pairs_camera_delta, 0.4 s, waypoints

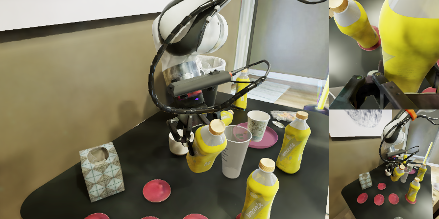R 99 100 541, 29 96 3, -94 29 -19, 60. Camera 564, -5 -89 -46

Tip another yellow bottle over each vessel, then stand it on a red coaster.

position x=-14 y=+58 z=-4 rotation rx=-14.4 ry=+4.1 rz=-0.2 grip=-39
